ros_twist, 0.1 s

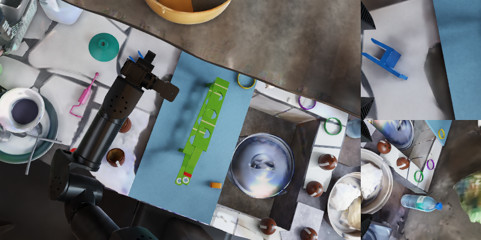R 259 -545 482, 69 40 -60, 49 -87 -2, 94. L 512 406 275, 31 9 -95, -94 20 -29, 94. Camera 217 299 1380, 16 -7 -98, 33 -94 12

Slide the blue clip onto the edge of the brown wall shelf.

right_twist: {linear: {x: 0.000, y: 0.000, z: 0.000}, angular: {x: 0.00, y: 0.00, z: 0.00}}
right_gripper: {position: 0.094}
left_twist: {linear: {x: 0.046, y: -0.006, z: -0.064}, angular: {x: 0.82, y: 0.13, z: -0.67}}
left_gripper: {position: 0.094}
